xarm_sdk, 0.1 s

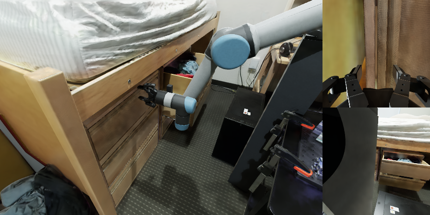R 638 395 -462, 98 21 -3, -3 -1 -100, 56. Camera 105 899 -18, 49 -63 -60, -78 -62 2
arm.set_servo_cartesian([637.8, 394.9, -461.9, -92.0, -0.1, -77.9])
arm.set_gripper_position(560)

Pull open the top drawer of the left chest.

arm.set_servo_cartesian([659.9, 399.2, -461.2, -92.0, -0.2, -78.0])
